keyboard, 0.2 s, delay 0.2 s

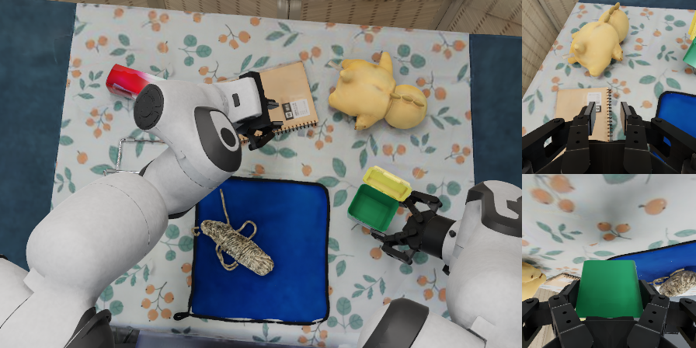R 244 1260 216, -67 62 40, -50 1 -87, 64. L 21 1165 395, 57 79 23, 22 12 -97, 29. Camera 1356, 0 97 23, 100 0 0

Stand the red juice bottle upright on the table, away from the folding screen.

R> d18 f3 s22 q5 x40 L> a19 f4 w8 e2 j5 z14
